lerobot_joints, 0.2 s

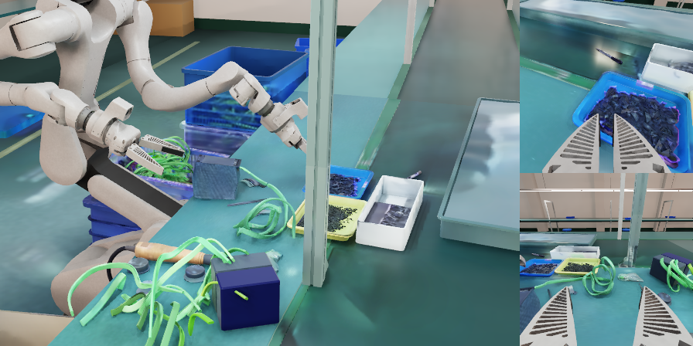R joints -143 3 9 -166 6 -25 6, 356 -263 196, 93 0 -37, 0 -100 0, 119. L joints 52 -21 1 -99 -15 66 49, 672 172 68, 65 25 -72, 37 -93 1, 22. Camera 1036 -1714 820, -27 88 -38, 96 29 0
{"right_j1.pos": -142.7, "right_j2.pos": 3.3, "right_j3.pos": 9.1, "right_j4.pos": -166.4, "right_j5.pos": 5.6, "right_j6.pos": -25.2, "right_j7.pos": 5.9, "right_grip.pos": 99, "left_j1.pos": 52.2, "left_j2.pos": -21.2, "left_j3.pos": 0.9, "left_j4.pos": -99.2, "left_j5.pos": -15.5, "left_j6.pos": 66.3, "left_j7.pos": 48.5, "left_grip.pos": 18}

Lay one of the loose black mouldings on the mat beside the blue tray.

{"right_j1.pos": -142.7, "right_j2.pos": 3.3, "right_j3.pos": 9.1, "right_j4.pos": -166.4, "right_j5.pos": 5.6, "right_j6.pos": -25.2, "right_j7.pos": 5.9, "right_grip.pos": 99, "left_j1.pos": 48.1, "left_j2.pos": -22.5, "left_j3.pos": 0.0, "left_j4.pos": -91.2, "left_j5.pos": -14.6, "left_j6.pos": 62.6, "left_j7.pos": 49.8, "left_grip.pos": 18}
